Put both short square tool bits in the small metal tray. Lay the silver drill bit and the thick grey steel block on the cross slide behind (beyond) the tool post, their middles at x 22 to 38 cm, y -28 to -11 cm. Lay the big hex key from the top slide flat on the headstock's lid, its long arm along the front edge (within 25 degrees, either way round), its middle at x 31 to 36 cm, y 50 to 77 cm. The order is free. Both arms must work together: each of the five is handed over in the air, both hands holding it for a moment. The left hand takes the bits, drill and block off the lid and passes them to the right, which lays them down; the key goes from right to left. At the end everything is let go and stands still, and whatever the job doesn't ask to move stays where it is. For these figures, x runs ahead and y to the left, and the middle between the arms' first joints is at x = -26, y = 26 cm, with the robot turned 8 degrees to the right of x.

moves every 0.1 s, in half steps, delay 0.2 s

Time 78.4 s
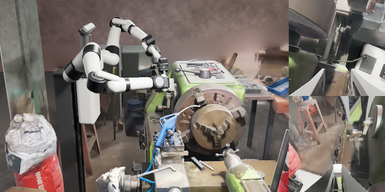C520 R522649682481545587598501520009e448613600 L529649713522582448406505467032e458578791

R489530453475500493492e475488489 L546490515503478494500
R483540450469500493492 L558486514503472492500e522496480
R487536455476502497492 L549486511503478494500e520502484
R488536459476502497492 L545492511504478496500
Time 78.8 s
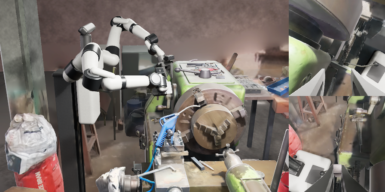C520 R518656672484562577598499521009e444610599 L542644717538581455415512450032e460577788

R485542457469500493492 L558490514505472491500
R488534465475502495492 L547486507505480491500
R490534465475504495492 L547486505503480492500
R488544463469502493492 L559484510501474490500e529500471
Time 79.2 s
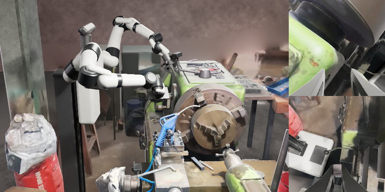C520 R515665665485575565598501521009e440606598 L552641720549580464425518437032e465576784

R489536471475500495492 L549486507503480492500e524506477
R491536473475502495492 L547490507503480494500
R489544469469504493492 L557490510503474494500
R488536477477502494492 L547488507503480494500
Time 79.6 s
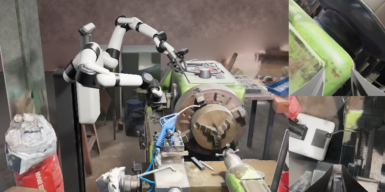C520 R512673659489587549598502519009e438605597 L562638722559576474438522425032e469576779

R489540475475502495492e494510497 L516504502502492500500
R486554467465504494492e498516498 L498516502
R484540484479502496492 L498508500
R486540485479500496492
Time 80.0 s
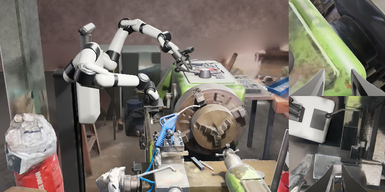C520 R509683653493596529599502517009e437605597 L569636723563575480445525420032e473579777

R488554477467502493492 Le505512506
R489540489477502496492 Le505514506
R488538499481500496492
R492550481469504493492 L500502504
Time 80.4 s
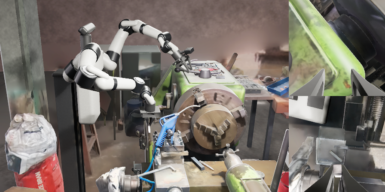C520 R504693650494599513599504515009e438608598 L568636721563575479445525421032e473580777

R487540493480500498492
R488538497480500498492
R494550479467504493492
R487542491480500498492
